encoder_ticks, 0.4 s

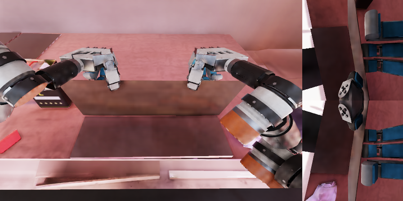R joints 158 -107 37 96 -10 -97 -130, 535 -160 248, -17 9 -98, -90 39 19, 0, tips -96 -70 133, -82 -85 115, -55 -97 106, -24 -98 75. L joints -161 -85 -42 112 -7 -98 131, 532 138 247, -16 -5 -99, 92 35 -17, 0, tips -97 72 132, -82 87 113, -54 97 105, -22 98 66. Torso joints 455. Base. Head 0 47. Camera 128 1 603, 68 -1 -73, -1 -100 1
3841,826,2466,3141,1929,946,570,0,-96,-70,133,-82,-85,115,-55,-97,106,-24,-98,75,221,1077,1568,3321,1972,936,3536,0,-97,72,132,-82,87,113,-54,97,105,-22,98,66,455,0,0,2048,2048,2583

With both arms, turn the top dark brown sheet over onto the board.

3917,811,2492,3115,2034,868,587,0,-95,-70,132,-83,-86,116,-55,-97,106,-24,-98,75,230,1043,1484,3297,1939,878,3605,0,-97,72,131,-82,87,113,-54,97,105,-22,98,65,455,0,0,2048,2048,2581
